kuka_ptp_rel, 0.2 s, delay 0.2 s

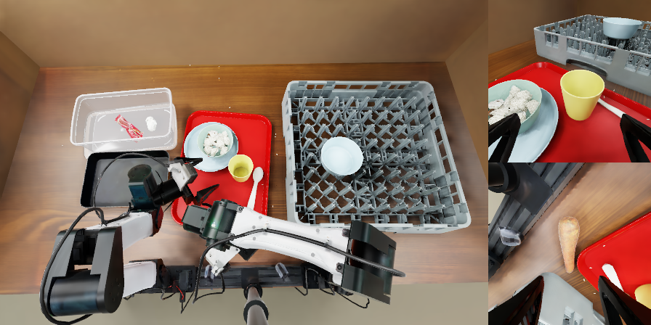R joints 70 100 77 -77 3 -64, 97 4 130, -3 -18 -98, 71 69 -15, 53. L joints 4 86 15 42 58 25, 283 114 122, 49 -84 -25, -86 -51 2, 94. Camera 34 8 862, 35 -1 -94, -3 -100 0

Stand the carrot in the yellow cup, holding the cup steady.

R: PTP_REL {A1 0.13, A2 0.12, A3 0.25, A4 -0.43, A5 0.16, A6 0.04}
R: GRIP(53.7)
L: PTP_REL {A1 -0.18, A2 0.17, A3 -0.02, A4 0.37, A5 -0.16, A6 -0.16}
L: GRIP(94.2)
